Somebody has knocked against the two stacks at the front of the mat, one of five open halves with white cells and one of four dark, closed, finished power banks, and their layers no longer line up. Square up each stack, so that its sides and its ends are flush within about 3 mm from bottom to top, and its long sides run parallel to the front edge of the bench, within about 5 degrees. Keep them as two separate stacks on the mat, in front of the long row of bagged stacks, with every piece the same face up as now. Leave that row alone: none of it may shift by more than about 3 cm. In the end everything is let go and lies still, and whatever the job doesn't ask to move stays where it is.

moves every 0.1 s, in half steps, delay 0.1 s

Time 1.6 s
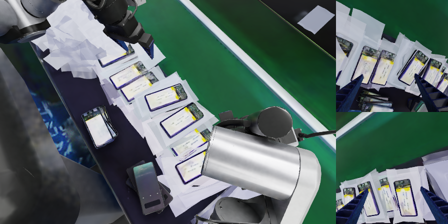C566 R540633286523591534523528407104e511602214 L476634361530596503585475453103e400597367

R456514472491520528500 L470516467482478515500
R453516472491520528500 L466516464482476515500e488482514
R455516471490524525500e519472477 L466518464484476516500e488486511
R453516472490524525500e513478478 L468518463485478514500
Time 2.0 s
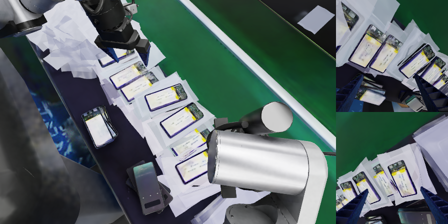C566 R531635281511596526504526403104e515597209 L470637354521598495593479471103e399595368

R453516472491524523500 L467516460484476513500
R452516474491526523500 L466518454484476513500e482494502
R448518473490526525500e498492479 L467518457485476514500e478488507
R451518473491526523500e498490472 L464520458486474512500
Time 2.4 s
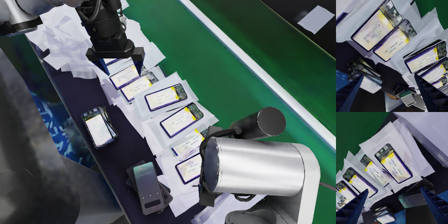C566 R521638276497598519481518403104e515595206 L464641346513598487599486491103e396595368

R451520473492528521500 L465520456486474512500
R448520473492528521500 L466520452485474511500e471496497
R448520476493528520500e488494465 L464520450486474510500e466486503
R448522476492530519500e491484457 L460522453489474512500
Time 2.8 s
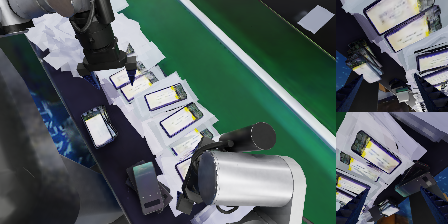C566 R509643271484597516456507410104e512596199 L456645336508597478599495515103e390595367

R448524473492530519500 L461522448488472511500
R446522477495532518500 L462522449486472510500e458494490
R447522478496532517500e476490454 L462524449486472510500e455484495
R451522483495530514500e483480454 L462524454491474509500
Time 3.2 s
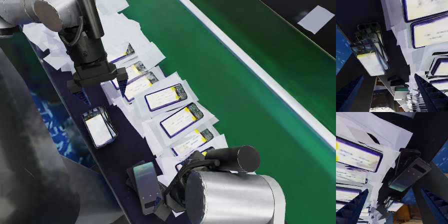C566 R499647267475595517436497423104e508595192 L448650325506595470593505536103e382595364

R458520480495524511500 L467522457493478507500
R465516488498520510500 L474516464492482504500
R481510492498512506500 L487508481496490502500e483488500
R486506495498508503500e500486486 L489506485496494502500e487486505
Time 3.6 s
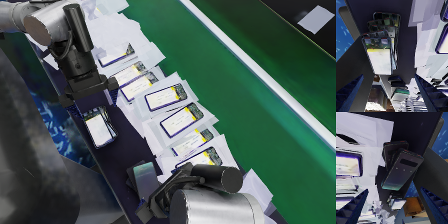C566 R492650264471594517427490433104e504593186 L444653319507594467587510548103e375595361

R484508499500510503500e500484483 L487508484496492502500
R482508495499510504500 L485510482496490502500
R483508493498508503500 L489506485497492500500
R489506495499506502500 L492504487
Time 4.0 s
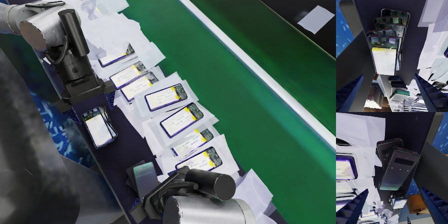C566 R489652263471594519422488438104e503592183 L441655317508594466584512553103e372593360

R488506496500506503500 L492504487499496502500
R490506498500508503500 L494506488499494502500
R490504498500508503500 L494504488497494500500
R491504499 L492504490
